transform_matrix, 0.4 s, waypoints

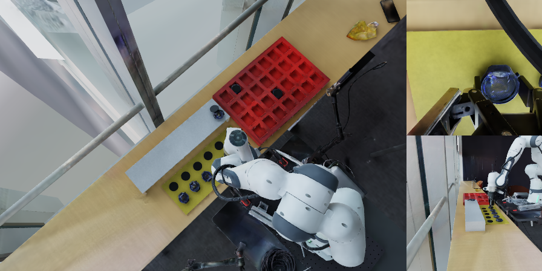R 478 50 23, 0 -1 -100, 0 100 -1, 49. Camera 341 362 1466, 20 -19 -96, -67 -74 1
matrix: -1.000 -0.001 -0.001 0.478 -0.001 1.000 -0.007 0.050 0.001 -0.007 -1.000 0.023; gripper: 0.049

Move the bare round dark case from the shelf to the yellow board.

matrix: -1.000 0.002 -0.004 0.477 0.002 1.000 -0.002 0.051 0.004 -0.002 -1.000 0.024; gripper: 0.066
